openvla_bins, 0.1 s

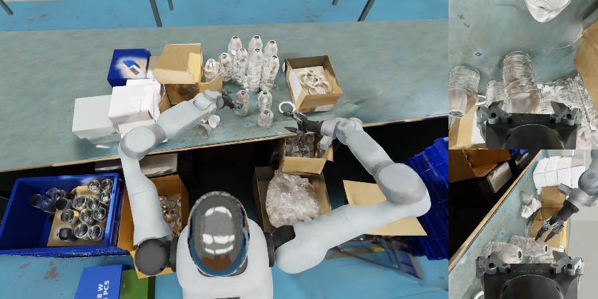R 273 -134 1142, -75 -25 61, -37 -61 -70, 93. L 69 -265 1279, 52 -26 81, -67 -71 21, 93. Camera 1166, -2 -44 -90

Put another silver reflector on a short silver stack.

128 128 128 128 128 128 236 110 129 125 124 113 137 236
